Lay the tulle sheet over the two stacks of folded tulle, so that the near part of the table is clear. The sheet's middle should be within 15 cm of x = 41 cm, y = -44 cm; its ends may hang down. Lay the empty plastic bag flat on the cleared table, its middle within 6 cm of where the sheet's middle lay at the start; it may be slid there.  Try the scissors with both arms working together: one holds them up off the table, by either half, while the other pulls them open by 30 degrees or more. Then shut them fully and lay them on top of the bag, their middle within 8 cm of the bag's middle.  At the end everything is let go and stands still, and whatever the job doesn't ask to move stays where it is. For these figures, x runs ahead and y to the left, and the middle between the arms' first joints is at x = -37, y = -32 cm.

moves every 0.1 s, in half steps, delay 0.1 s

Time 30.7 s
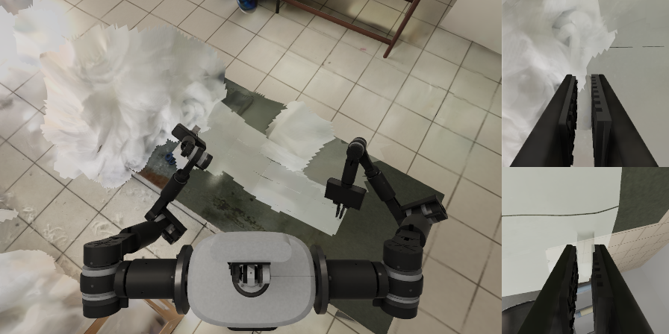C566 R592797328494578437583468453009e652775321 L435785417485575564575551458008e408791324

R513500543 L508502532501498498493
R522500570503498500492 L512500553502496497493
R532500593506496499492 L517502569502496497493e495466542
R531498600507496498492 L518498575502494497493e490460548
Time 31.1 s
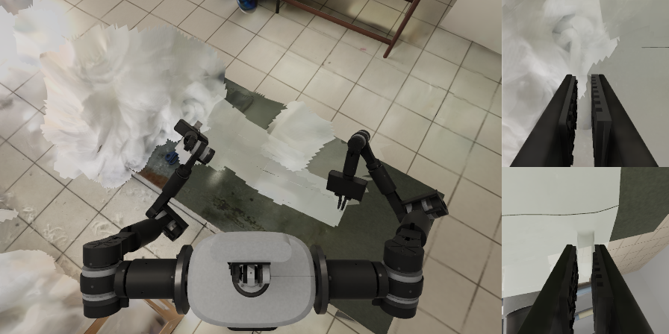C566 R596798340496579439584469455008e652771326 L437786425485575564576550459008e409789328

R530498602506498499492 L513496575503494500493
R531498600504498498492 L515498575504496498493
R531498600504496498492 L518498572502496497493
R529496600506496499492 L518500572502496497493e499452544
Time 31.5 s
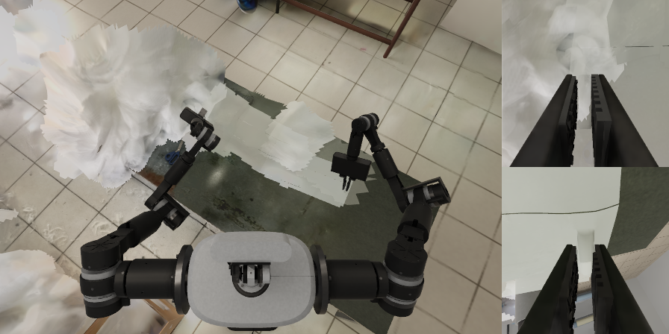C566 R603798361500581441585469457008e650761336 L441787441484574565579549463008e410780336

R531496600506498499492 L518498575505496496493e495448546
R531500597506496499492 L511498574504496498493
R528504595506496499492 L515504569502496497493
R524516587506498502492 L514518564501496496493
